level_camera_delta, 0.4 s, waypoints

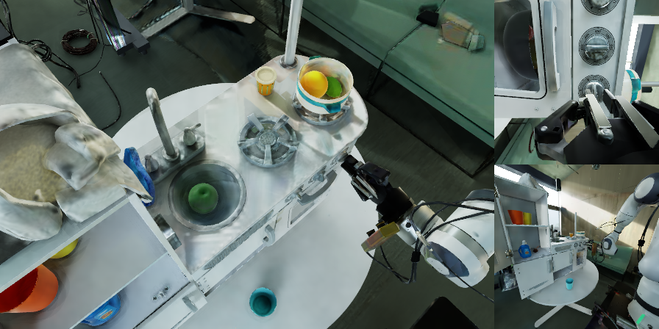R 242 775 404, -65 -3 76, 2 -100 -2, 26. Camera 1177, 0 89 46, 100 0 0

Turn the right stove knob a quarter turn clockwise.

R496503504498500499498
